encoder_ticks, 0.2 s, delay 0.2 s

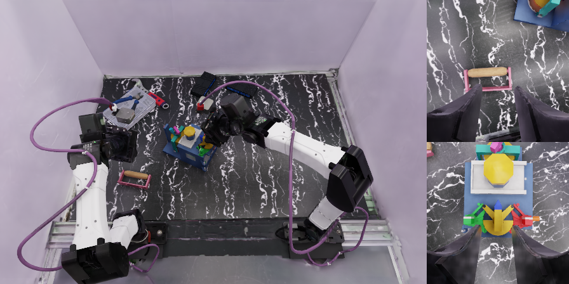R joints 46 94 77 -21 -13 -10, 292 52 197, 36 71 -61, 89 -45 1, 36. L joints 13 55 59 -58 17 21, 228 315 205, 62 -17 -77, -26 -97 0, 36. Camera -178 29 962, 50 1 -87, -1 -100 -1
2576,3116,2922,1807,1896,1932,36,2192,2673,2720,1393,2244,2292,36

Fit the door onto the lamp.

2573,3117,2928,1803,1893,1929,40,2192,2673,2720,1393,2244,2292,36
